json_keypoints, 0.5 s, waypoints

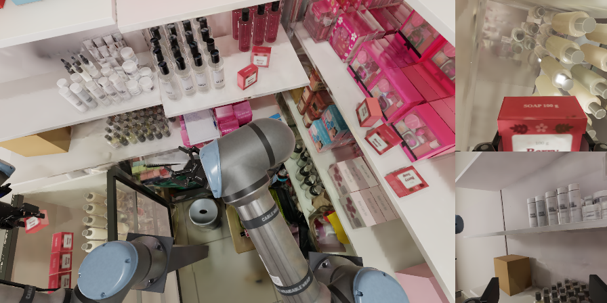R 347 267 248, 38 91 16, 92 -37 -8, 88. L 89 852 66, -10 -27 -96, 56 -81 17, 69. Camera 77 2 937, 41 8 -91, 10 -99 -5
{"right": {"points": [301.7, 157.3, 229.1, 297.5, 286.7, 252.3, 397.0, 246.7, 243.6]}, "left": {"points": [101.8, 884.0, 181.1, 114.1, 815.8, 73.5, 64.5, 888.2, 58.8]}}

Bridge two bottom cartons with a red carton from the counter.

{"right": {"points": [397.0, 24.5, 303.7, 434.0, 150.6, 305.5, 515.6, 81.1, 299.9]}, "left": {"points": [14.8, 876.7, 220.6, 20.5, 788.6, 135.6, 30.9, 828.6, 109.1]}}
